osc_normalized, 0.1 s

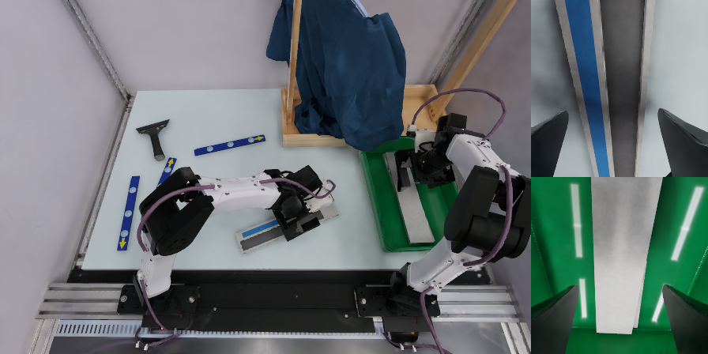R 310 -404 77, 28 3 -96, 11 -99 0, 88. L 215 -33 25, 11 -27 -96, -92 -39 0, 88. Camera -126 11 858, 51 2 -86, 1 -100 -2

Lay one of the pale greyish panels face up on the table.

[0.000, 0.000, 0.000, 0.000, 0.000, 0.000, -1.00, -0.001, 0.001, -0.002, 0.003, 0.002, 0.000, -1.00]
